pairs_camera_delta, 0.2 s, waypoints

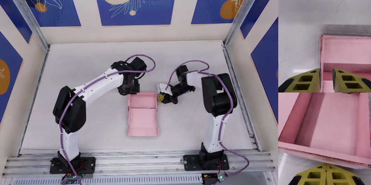R 110 43 1063, -74 45 50, -17 -84 51, 0. L -46 -4 987, 4 29 96, 100 -4 -3, 17. Camera 964, -1 -51 -86

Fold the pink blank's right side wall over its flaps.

R: position x=+0 y=+0 z=+0 rotation rx=+0.1 ry=+0.3 rz=+0.0 | L: position x=-36 y=+10 z=-2 rotation rx=-2.4 ry=-2.1 rz=+1.1 grip=+25
